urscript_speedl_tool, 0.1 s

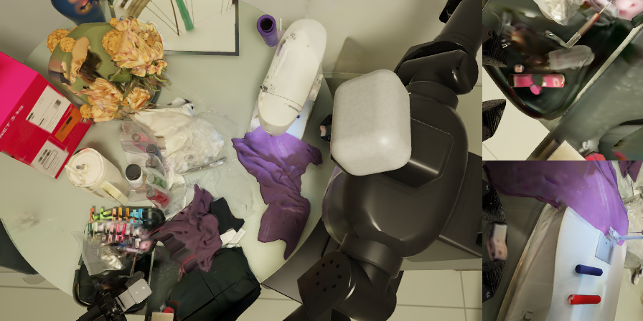R 275 1207 459, -77 64 1, 1 -1 100, 40. L -359 1179 -92, -13 99 4, 57 10 -82, 35. Camera 1258, 0 96 28, 100 0 0

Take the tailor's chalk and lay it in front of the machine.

speedl(in_tool([0.000, 0.000, 0.000, 0.00, 0.00, 0.00]), a=5) # right
rq_move(178) # right
speedl(in_tool([0.000, 0.000, 0.000, 0.00, 0.00, 0.00]), a=5) # left
rq_move(159) # left
